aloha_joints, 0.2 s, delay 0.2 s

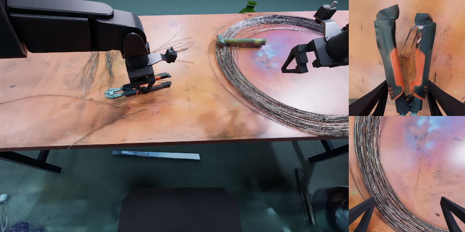R joints -30 51 22 -106 -54 -15 88, 560 -338 118, 40 9 -91, 22 -98 0, 99. L joints 84 -32 -105 93 80 -11 -72, 551 120 55, 1 1 -100, -96 -27 -1, 54. Torso joints 120. Base. Camera 219 24 429, 50 0 -87, -1 -100 0
[1.474, -0.551, -1.838, 1.615, 1.394, -0.188, -1.255, 0.54, -0.532, 0.884, 0.378, -1.858, -0.950, -0.262, 1.544, 0.99, 0.120, 0.000, 0.000, 0.000]

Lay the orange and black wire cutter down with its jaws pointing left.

[1.442, -0.354, -1.807, 1.645, 1.433, 0.064, -1.307, 0.14, -0.532, 0.884, 0.378, -1.858, -0.950, -0.262, 1.544, 0.99, 0.120, 0.000, 0.000, 0.000]
